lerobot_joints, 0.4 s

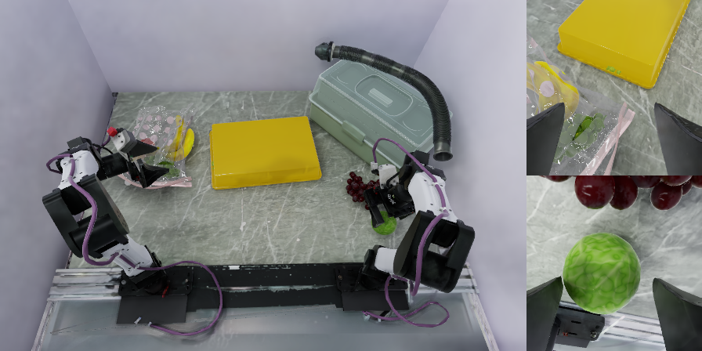R joints -21 71 42 -55 -6 -39, 163 -373 56, 14 6 -99, 29 -96 -2, 87. L joints 31 89 58 -53 79 83, 311 301 170, 51 -84 -18, -85 -52 2, 87. Camera -206 22 942, 51 -2 -86, -2 -100 1
{"right_j1.pos": -21.4, "right_j2.pos": 71.0, "right_j3.pos": 41.8, "right_j4.pos": -54.6, "right_j5.pos": -5.8, "right_j6.pos": -38.5, "right_grip.pos": 99, "left_j1.pos": 30.7, "left_j2.pos": 88.9, "left_j3.pos": 58.1, "left_j4.pos": -53.0, "left_j5.pos": 79.1, "left_j6.pos": 82.5, "left_grip.pos": 99}

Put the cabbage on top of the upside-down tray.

{"right_j1.pos": -20.8, "right_j2.pos": 72.0, "right_j3.pos": 37.8, "right_j4.pos": -49.8, "right_j5.pos": -5.9, "right_j6.pos": -38.7, "right_grip.pos": 100, "left_j1.pos": 30.7, "left_j2.pos": 88.9, "left_j3.pos": 58.1, "left_j4.pos": -53.0, "left_j5.pos": 78.9, "left_j6.pos": 82.5, "left_grip.pos": 100}
